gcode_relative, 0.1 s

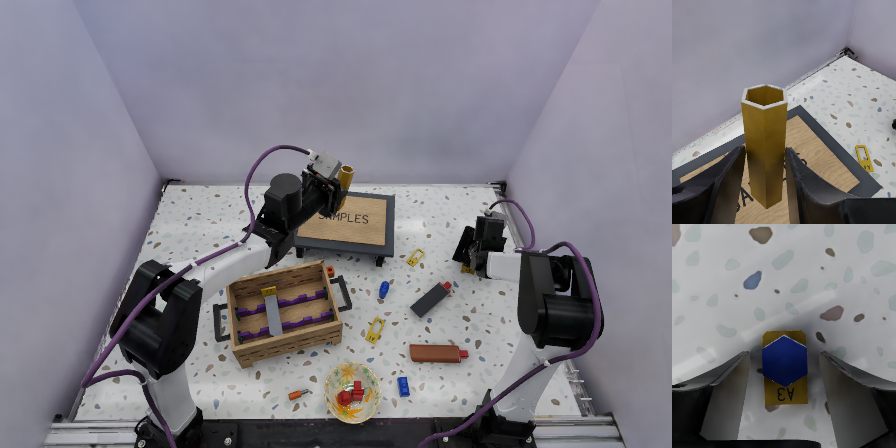R 446 -391 19, 66 -31 -68, -44 -90 -1, 57. L 485 -7 265, 77 -63 -6, -63 -77 -7, 30. Camera -110 21 871, 62 -2 -78, -2 -100 2

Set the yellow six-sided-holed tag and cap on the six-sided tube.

T1 G91 G1 X0.0 Y0.0 Z0.0 A0.0 B0.0 C0.0 S57.7
T2 G91 G1 X0.0 Y0.0 Z0.0 A0.0 B0.0 C0.0 S0.0
